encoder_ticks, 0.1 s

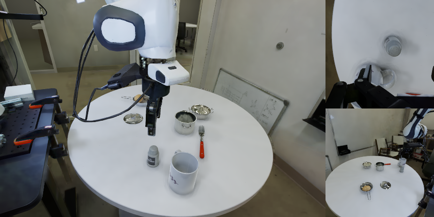R joints -17 26 -7 -129 4 155 5, 490 -218 163, -1 0 -100, 52 85 0, 88. Camera 329 -599 475, 38 77 -51, 91 -40 6
1856,2342,1970,578,2099,3812,2100,88

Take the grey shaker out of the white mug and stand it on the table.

done
